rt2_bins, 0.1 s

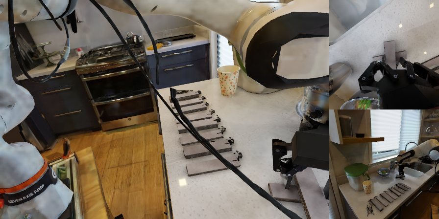R 538 -424 28, -2 1 -100, -59 81 2, 59. Camera 241 -516 369, 33 80 -49, 87 -46 -17

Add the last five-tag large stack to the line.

0 128 128 128 128 128 128 85
